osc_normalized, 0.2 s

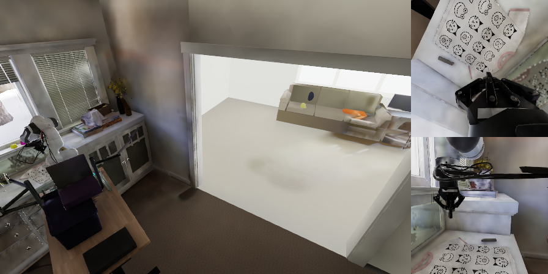R 559 144 171, 1 -2 -100, 56 83 -1, 0. Camera -2008 -5 1477, 63 -58 -52, -68 -73 0

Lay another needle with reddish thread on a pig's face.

[-0.093, 0.251, -0.221, -0.004, 0.002, 0.022, 1.00]
